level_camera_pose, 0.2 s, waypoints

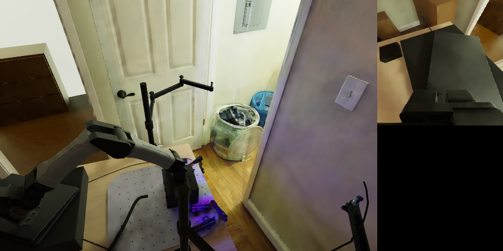R -564 715 352, -69 71 12, 17 1 99, 0. Camera 771, 0 62 78, 100 0 0
R359679338431571512517501599000

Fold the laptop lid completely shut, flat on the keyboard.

R360689338432572513518499598000
